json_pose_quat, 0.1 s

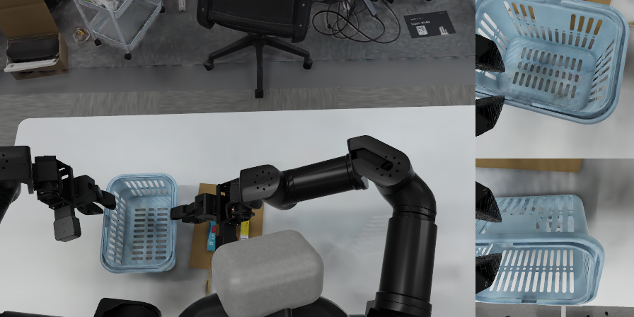R 320 205 158, -1 70 -71, -1 71 70, 38. L 339 393 200, -2 -22 -98, -24 95 -21, 28. Camera 23 32 1295, 38 1 -92, -2 -100 -1
{"right": {"position": [0.320, 0.205, 0.158], "rotation": [0.001, 0.004, -0.925, -0.381], "gripper": 0.038}, "left": {"position": [0.339, 0.393, 0.200], "rotation": [0.024, 0.119, -0.987, 0.108], "gripper": 0.028}}

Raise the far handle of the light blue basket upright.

{"right": {"position": [0.319, 0.220, 0.144], "rotation": [0.002, 0.004, -0.924, -0.383], "gripper": 0.032}, "left": {"position": [0.362, 0.378, 0.202], "rotation": [0.057, 0.261, -0.956, 0.118], "gripper": 0.020}}
